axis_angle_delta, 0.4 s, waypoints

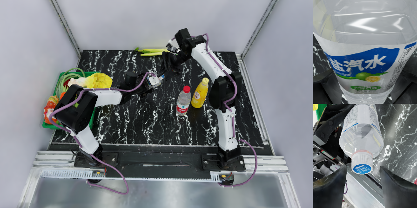R 386 -12 201, 4 67 -74, 18 -73 -66, 49. L 396 81 100, 66 -56 -49, -75 -46 -48, 56. Camera -198 8 884, 52 1 -85, 2 -100 0

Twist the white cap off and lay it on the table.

right position: -0.1 0.4 -0.3; rotation: 0.38 0.85 -0.36 1.2; gripper: 5.0
left rotation: 0.57 0.76 -0.31 0.1; gripper: 1.5
